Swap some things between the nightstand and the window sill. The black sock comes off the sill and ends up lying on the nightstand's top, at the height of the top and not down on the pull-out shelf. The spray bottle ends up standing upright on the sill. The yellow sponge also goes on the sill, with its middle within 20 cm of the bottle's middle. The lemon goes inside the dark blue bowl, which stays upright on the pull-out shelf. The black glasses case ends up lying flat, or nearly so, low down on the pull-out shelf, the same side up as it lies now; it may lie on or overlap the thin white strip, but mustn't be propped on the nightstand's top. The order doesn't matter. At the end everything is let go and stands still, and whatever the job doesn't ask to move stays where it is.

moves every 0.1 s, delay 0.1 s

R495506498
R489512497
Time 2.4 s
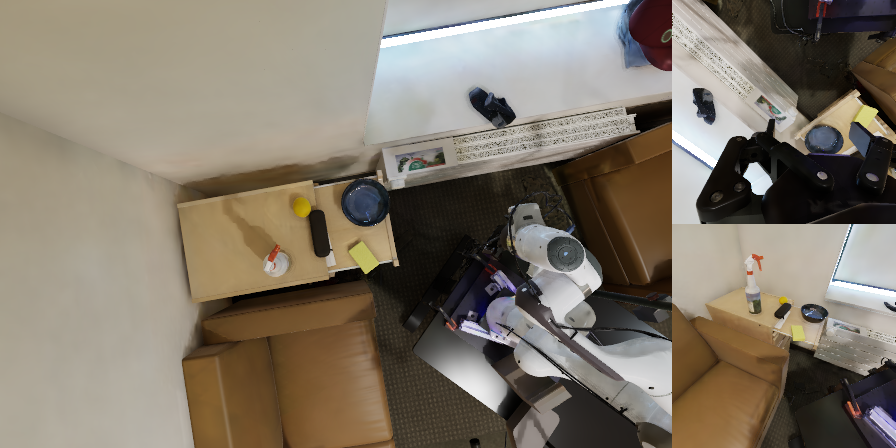C588 R612792252498598518438513422090e688729146

R479522494
R470530491500501501500
R459541487500503502500
R452548485499505503500
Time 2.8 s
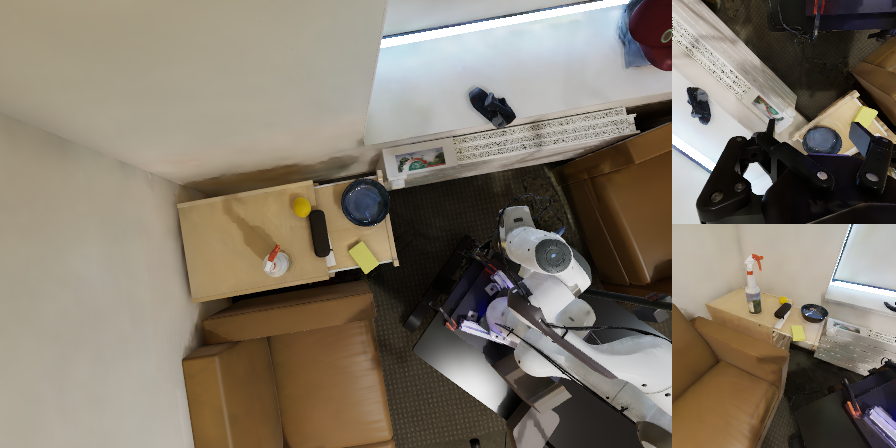C588 R607798250498598518439513422090e687727148

R447555483498506503500
R444559483498506503500
R442561483498506503500
R441562483498507502500
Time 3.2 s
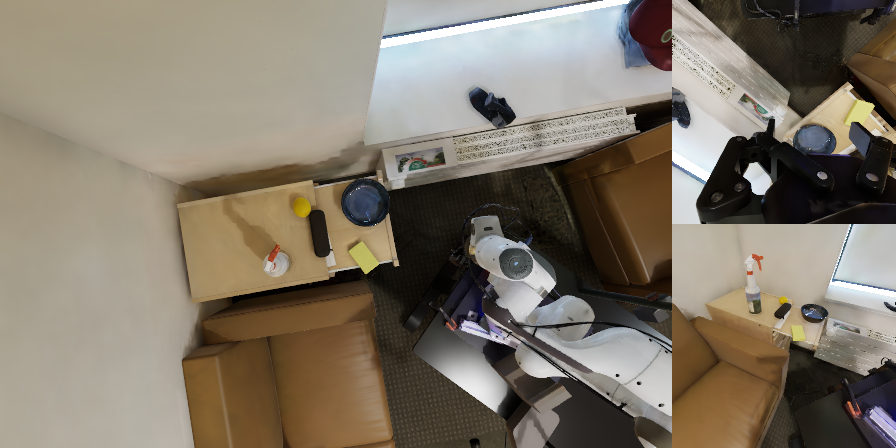C588 R591816245496598518435511425090e679721155

R441562482497507502500
R440562482497507502500
R440562483497507503500
R439563483497507503500
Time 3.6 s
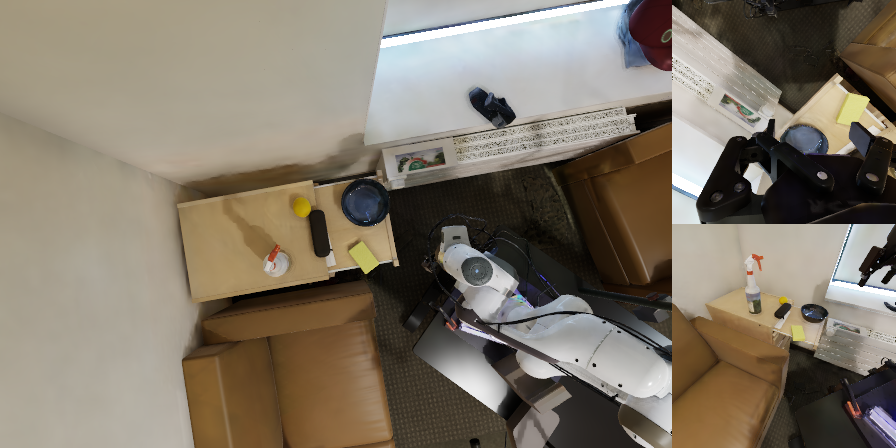C588 R577832240495598517431509428090e666716165

R438563484497507503500
R436562485496507503500
R435563486497506502500
R435564487497506502500
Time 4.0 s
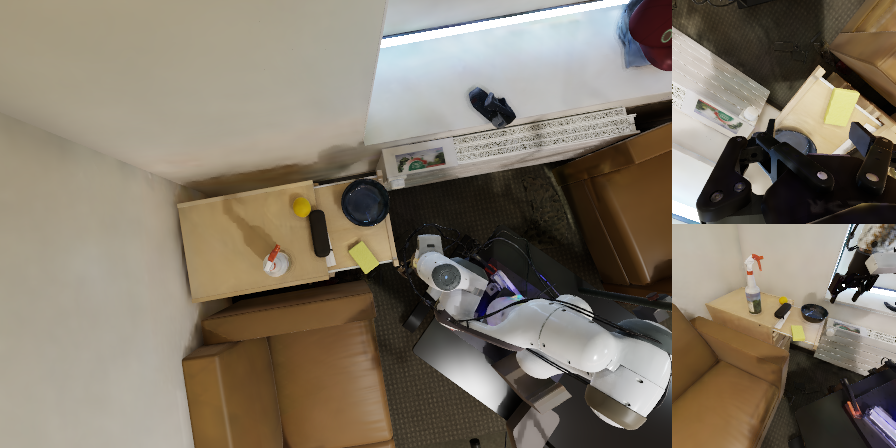C588 R561849234493599515426505432090e646714178

R435564487498506502500
R435565487497506502500
R439560488498506502500
R443556490498505502500
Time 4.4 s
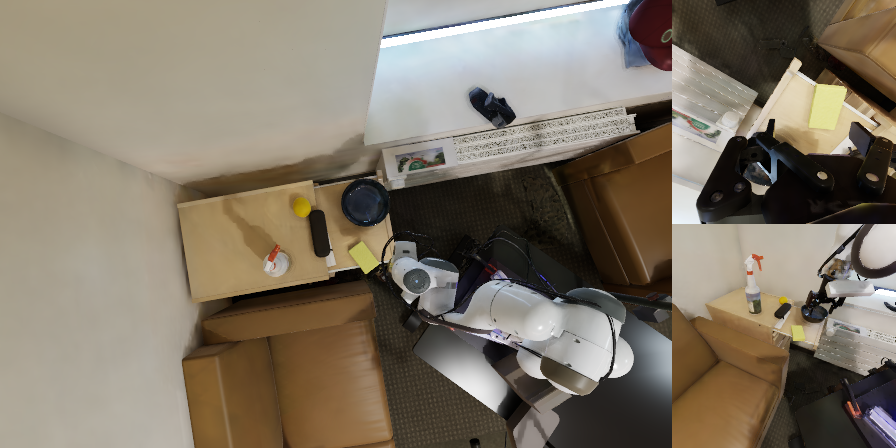C588 R545867229492599513423502436090e625720192

R452546495500503501500
R459538498
R471524502
R481512505
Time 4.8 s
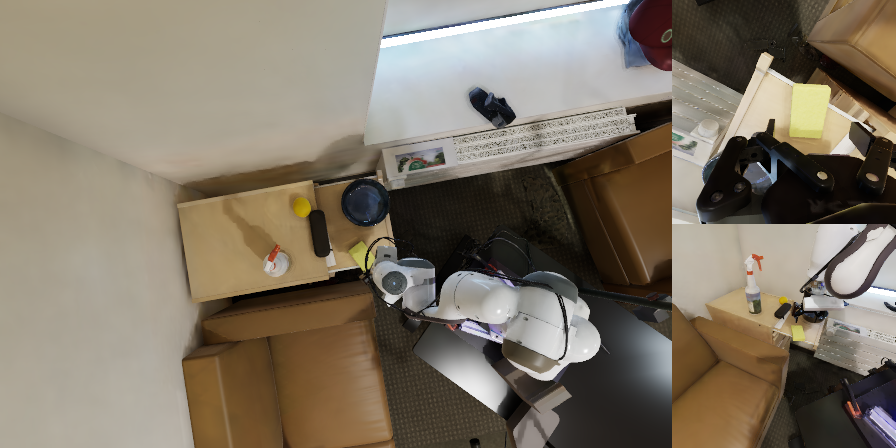C588 R533881225492599511421501438090e610729199

R489503506
R493498507
R495497506
R496497504
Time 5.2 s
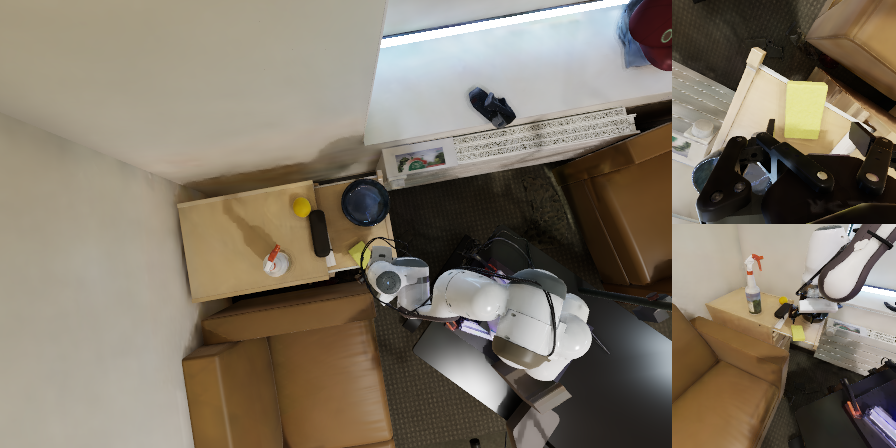C588 R530883225492599512421501439090e606731200

R497498503
R498499501
hold
hold
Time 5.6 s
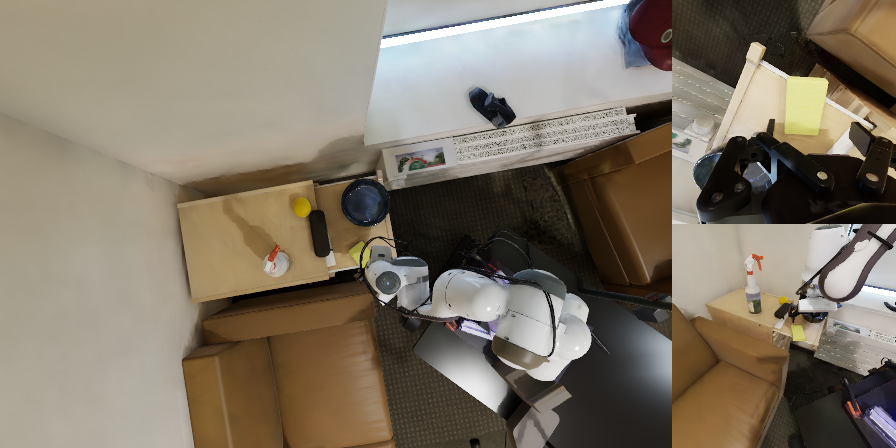C588 R529883226491599513421501439090e606732200

hold
hold
R499511501500501501500
R497523502
R496537503
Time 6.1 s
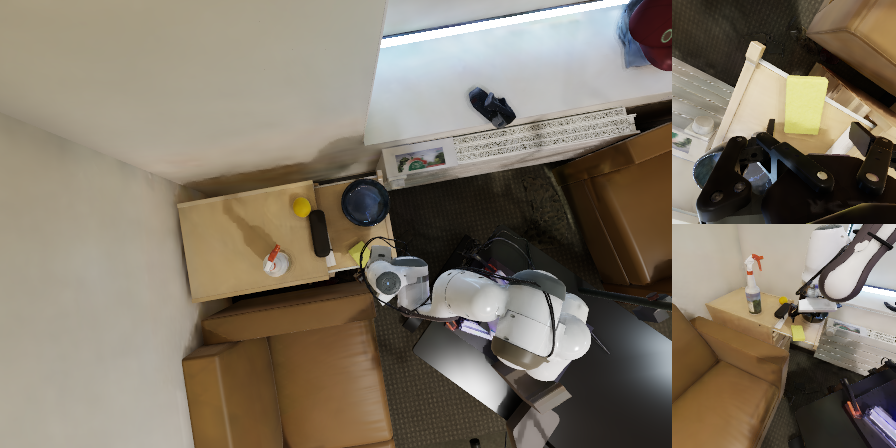C588 R529883226491599513421501439090e605732200

R494548504
R492551505
R491551506
R491544505
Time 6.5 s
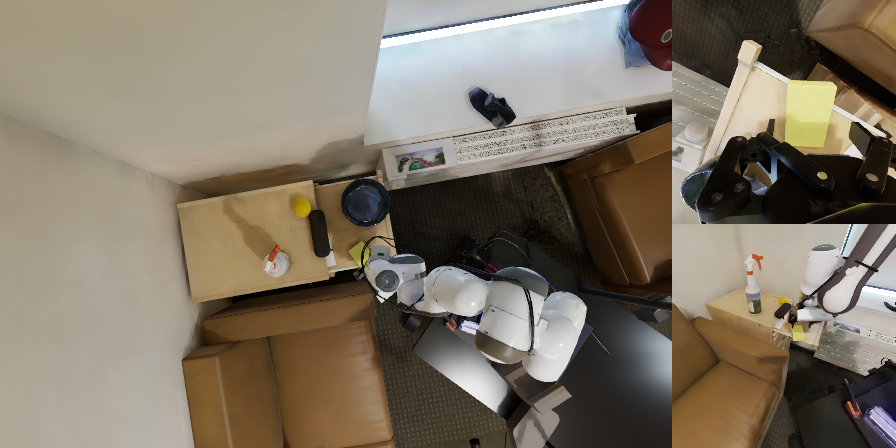C588 R529896227491599513420501439090e597740202

R491538505
R492528504
R493521504
R495512503
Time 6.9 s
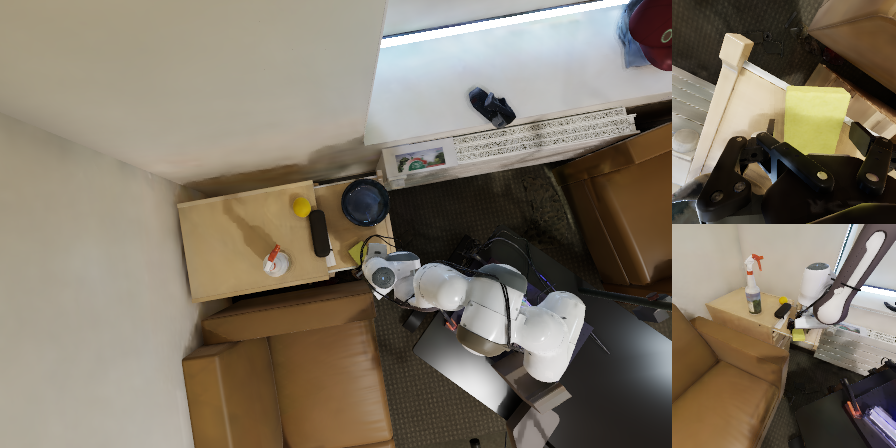C588 R528906229491599513420501439090e591747203

R497507502
R498503501
R498502500
hold
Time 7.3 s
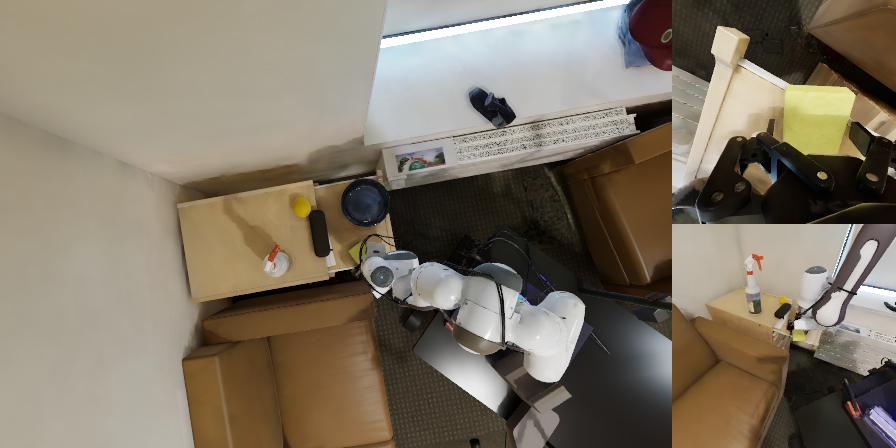C588 R527907229491599513421501439090e590749203

hold
R500502500499501500460
R500502500499501500460
R500501500499501500460
R500501500499500500460
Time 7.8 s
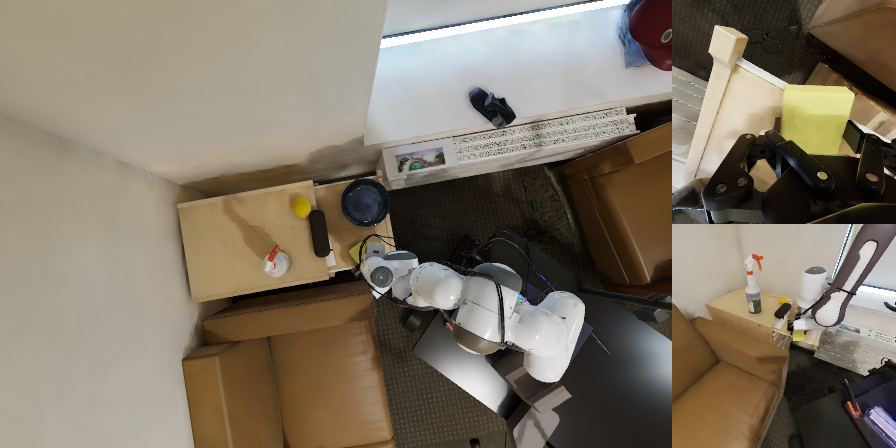C588 R527907229491599513420501440067e590749203

R500500500499500500460
R500500500499500500460
R500500500499500500460
R500500499499500500460
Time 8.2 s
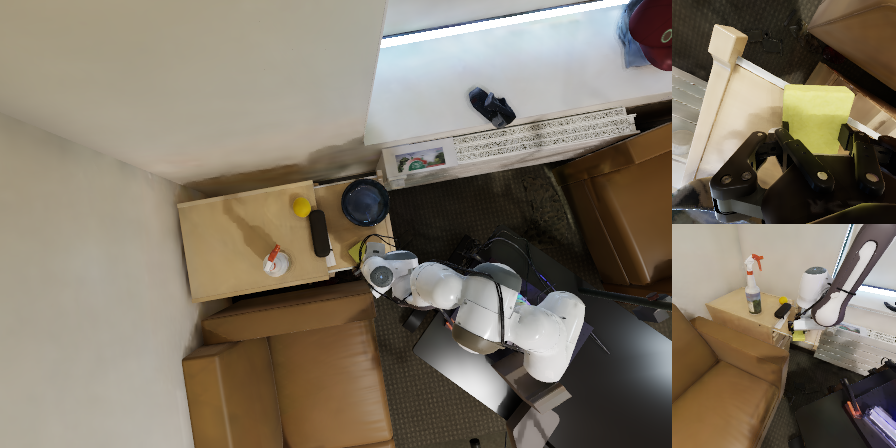C588 R527907229491599513420500440060e590750204

hold
hold
hold
hold
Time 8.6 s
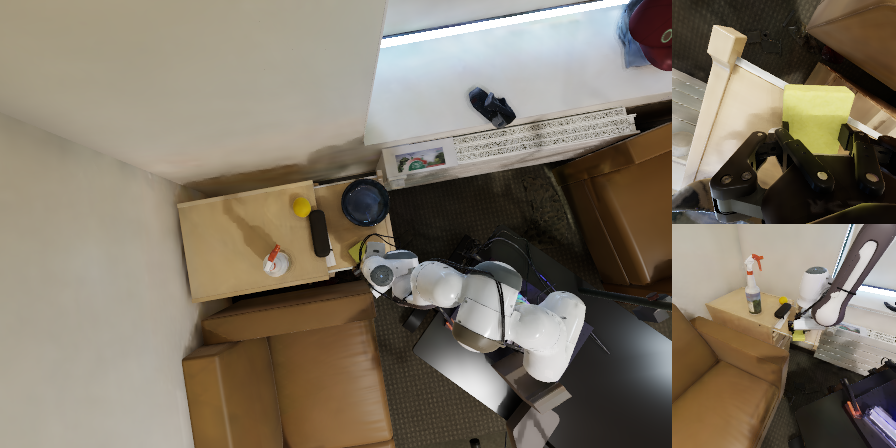C588 R526907229490599512420500440060e590750204

R501495499
R501490500
R501479500
R502468501
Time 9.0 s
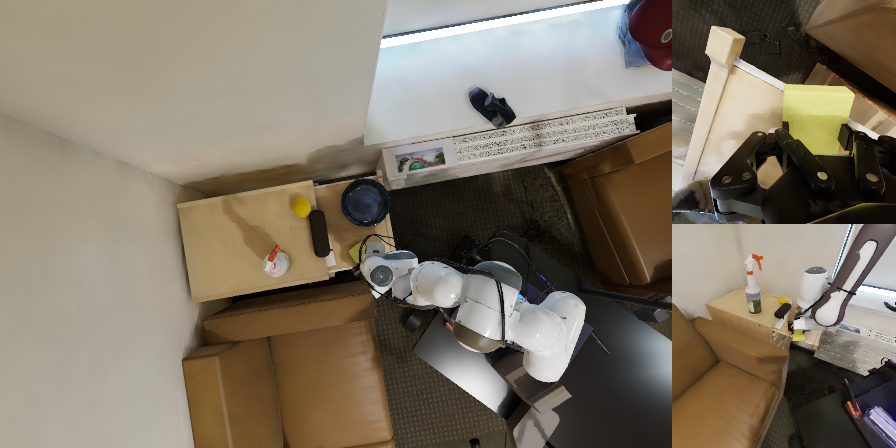C588 R526907229490599512420499440060e590749204

R503461502
R506456501
R510465499
R513475497
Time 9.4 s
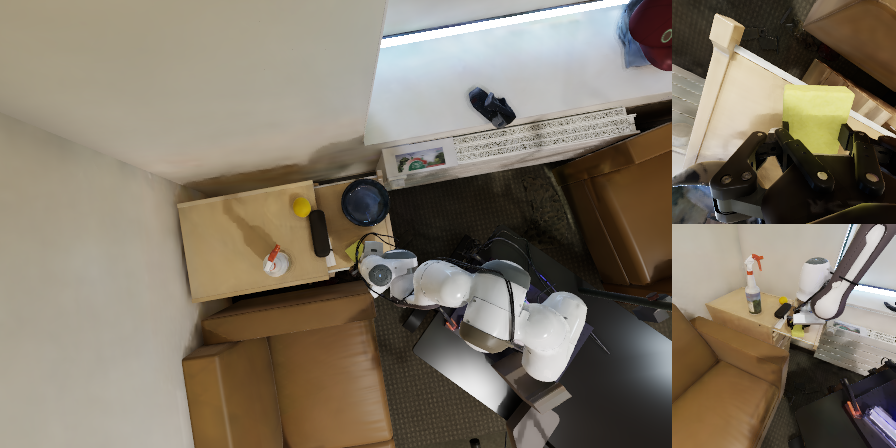C588 R523899230489599512420499440060e594745205

R514485496
R513490496
R512492496
R509492497
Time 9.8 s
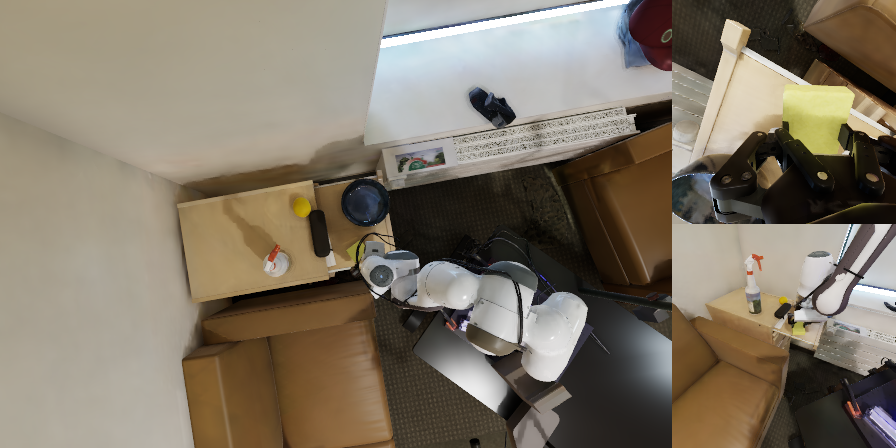C588 R525897229490599512420499440060e596742204

R506493499
R503495500
R501497500
hold
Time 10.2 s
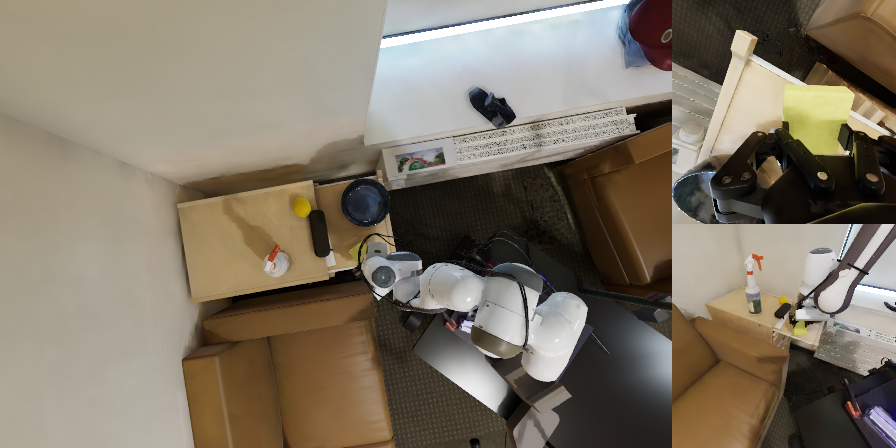C588 R527894229491599512420500440060e598740204

R498502500
R498502500
R498502500
R498502500
R498502500
R498502500
R498502500
R498502500
R498502500
R498502500
R498502500
R498502500
R498502501
R498502501
R498502501
R499501501
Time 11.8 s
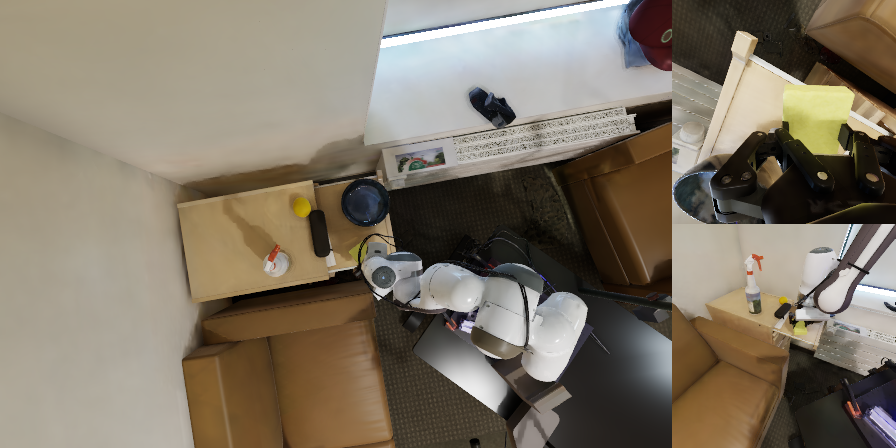C588 R527895229491599512420500440060e598740203

hold
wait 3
R501490502
R501481503
R505467510501501500490
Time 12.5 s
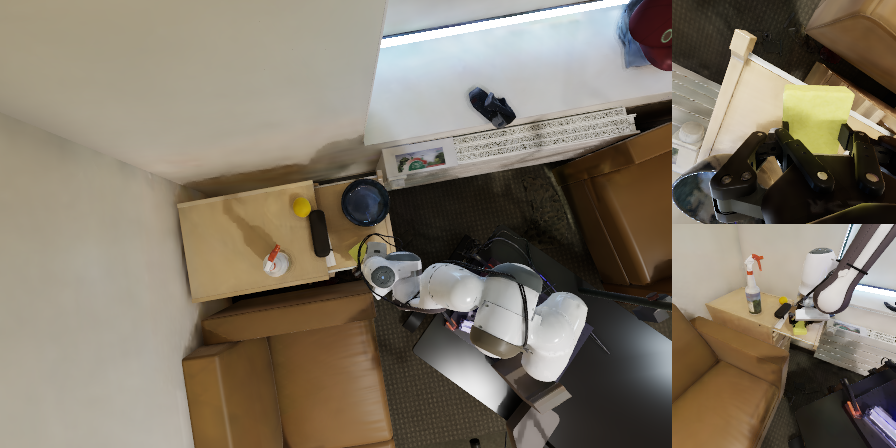C588 R526895229491599512420500440060e598740204

R510454517
R520447534500502499490
R530446547500503499490
R540455561500504499490
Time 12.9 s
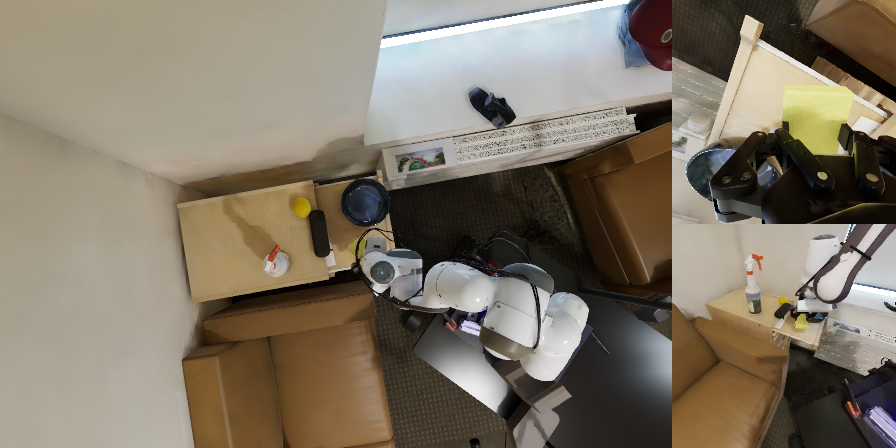C588 R527884237491599513419500442060e604735205

R546465567500505499490
R547477569499505499490
R545485568499505500490
R542489568499505500490
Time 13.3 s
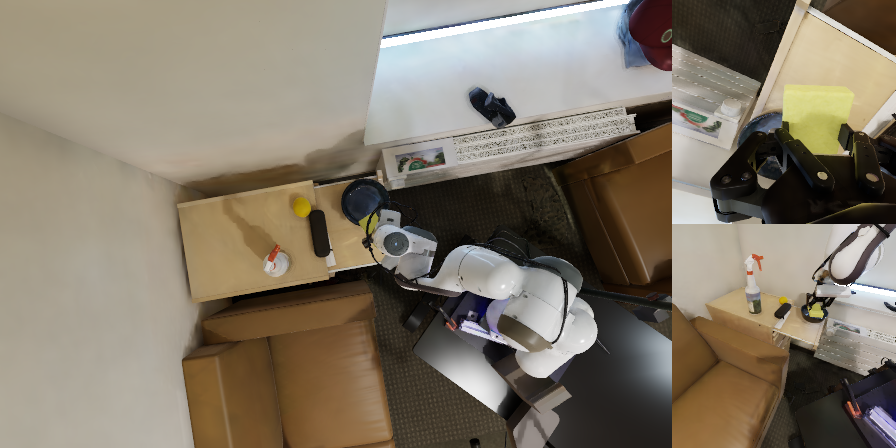C588 R537877258492599514416501446060e613731209

R539491569499505500490
R536491571499504500490
R533492572499504500490
R531495574499505500490
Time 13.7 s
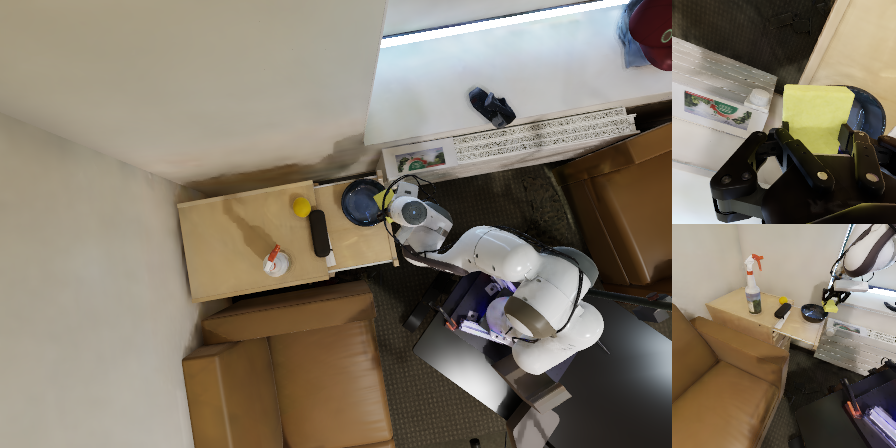C588 R551873282493599515412501452060e619732216

R530498575499505500490
R530500576499505500490
R530500577499505500490
R530500579499505500490
